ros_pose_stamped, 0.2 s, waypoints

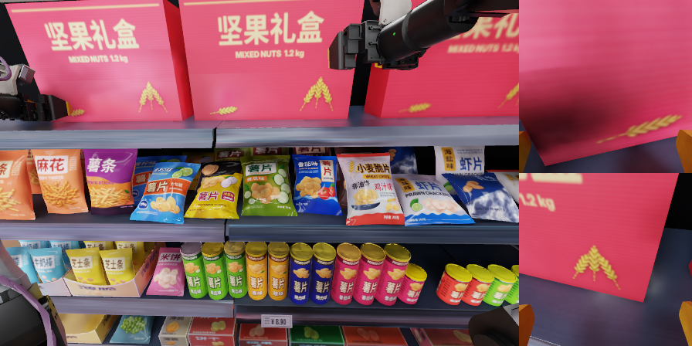R 369 -184 134, 93 27 -24, 27 -96 -1, 93. L 472 583 40, 95 -25 -19, -25 -97 3, 93. Camera -132 -7 111, 91 5 -40, 4 -100 -2
right_pose: {position: {x: 0.3695, y: -0.1836, z: 0.1343}, orientation: {x: -0.781, y: -0.106, z: -0.609, w: 0.090}}
right_gripper: {position: 0.0930}
left_pose: {position: {x: 0.4715, y: 0.5833, z: 0.0398}, orientation: {x: 0.766, y: -0.088, z: 0.631, w: 0.090}}
left_gripper: {position: 0.0930}

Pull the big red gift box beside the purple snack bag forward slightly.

right_pose: {position: {x: 0.3746, y: -0.1876, z: 0.1329}, orientation: {x: -0.781, y: -0.098, z: -0.612, w: 0.081}}
left_pose: {position: {x: 0.4715, y: 0.5807, z: 0.0411}, orientation: {x: 0.762, y: -0.099, z: 0.633, w: 0.098}}
